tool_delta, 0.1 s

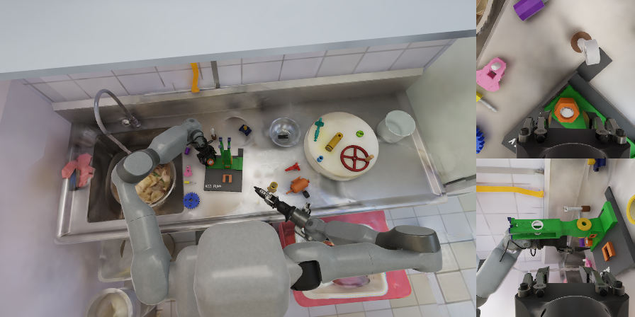R 67 1094 240, -79 15 60, 12 99 -8, 50. L -164 1243 422, 18 96 -20, 74 1 67, 51. Camera 1285, -1 94 34, 100 2 0

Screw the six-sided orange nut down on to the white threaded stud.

R480489529512486490510 L505499498500501500505
